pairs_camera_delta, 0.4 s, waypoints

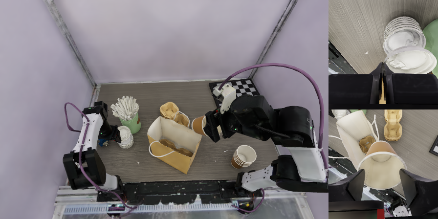R 168 51 589, -47 -15 87, 80 -48 35, 68. L -241 162 886, 3 59 81, 15 -80 58, 2. Camera 940, -3 -56 -83

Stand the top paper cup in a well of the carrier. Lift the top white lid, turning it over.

R: position x=-59 y=-1 z=-4 rotation rx=+0.6 ry=-7.3 rz=-14.0 grip=+4 | L: grip=-1
